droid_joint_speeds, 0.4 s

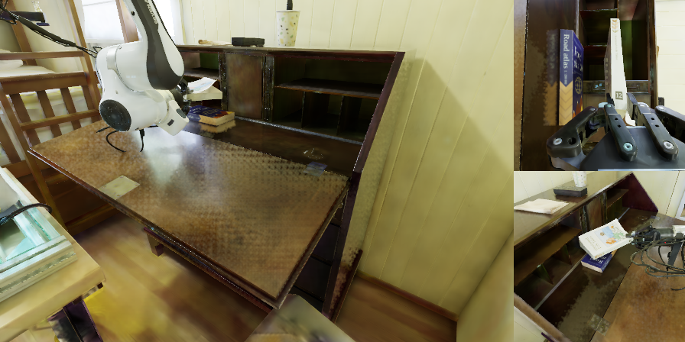R joints -18 18 -4 -151 135 101 -80, 554 -30 113, 92 39 -8, 8 1 100, 24. Camera -9 -693 285, 72 50 -47, 57 -82 1

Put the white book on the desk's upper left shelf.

[0.01, -0.01, 0.00, 0.00, -0.01, 0.01, 0.00, 1.00]
